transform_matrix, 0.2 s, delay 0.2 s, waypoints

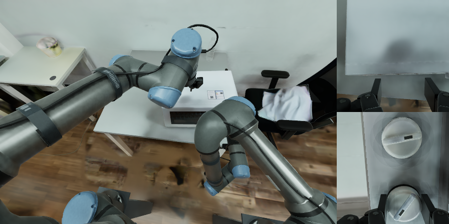R 542 -229 176, 99 10 0, -10 99 3, 39. L 509 37 436, 37 3 -93, 10 -100 0, 50. Camera 68 3 919, 53 15 -83, 16 -98 -8
right matrix: 0.001 -0.103 0.995 0.542 0.030 0.994 0.103 -0.229 -1.000 0.030 0.004 0.176; gripper: 0.039
left matrix: 0.923 0.095 0.373 0.509 0.089 -0.995 0.033 0.037 0.375 0.003 -0.927 0.436; gripper: 0.050

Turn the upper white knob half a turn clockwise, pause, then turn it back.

right matrix: 0.038 -0.097 0.995 0.541 -0.362 0.926 0.104 -0.228 -0.931 -0.364 0.000 0.176
left matrix: 0.922 0.097 0.375 0.509 0.091 -0.995 0.033 0.037 0.376 0.003 -0.927 0.436
